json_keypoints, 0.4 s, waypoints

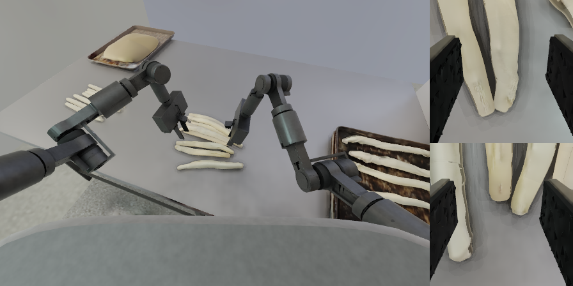R 569 -56 145, 5 26 -96, 98 -17 0, 40. L 602 159 148, -9 -24 -97, -94 33 0, 39. Base. Camera 63 -2 808, 59 2 -81, 1 -100 -1
{"right": {"points": [562.8, -87.7, 260.6, 538.8, -51.2, 144.8, 598.2, -61.7, 144.9]}, "left": {"points": [612.1, 187.2, 264.2, 573.8, 168.5, 148.2, 629.8, 148.8, 148.1]}, "base": [0.0, 0.0, 0.000]}

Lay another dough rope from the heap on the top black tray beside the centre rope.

{"right": {"points": [562.9, -87.8, 260.5, 538.9, -51.2, 144.8, 598.2, -61.7, 144.9]}, "left": {"points": [612.2, 187.1, 264.1, 573.9, 168.3, 148.1, 629.7, 148.6, 148.0]}, "base": [2.7, 7.4, 0.015]}
